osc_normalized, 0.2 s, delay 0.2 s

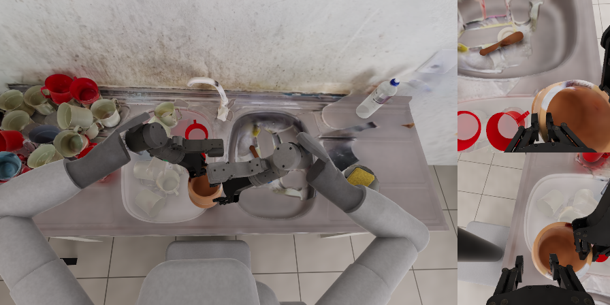R 301 -18 336, -13 65 -75, 98 22 2, 36. L 389 12 276, -1 -54 -84, -100 -3 3, 10. Camera 135 2 1046, 37 -7 -93, -1 -100 8

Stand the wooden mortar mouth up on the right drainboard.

[0.000, 0.000, 0.000, 0.000, 0.001, 0.000, 0.01, 0.002, 0.001, -0.001, 0.000, 0.000, 0.000, 1.00]
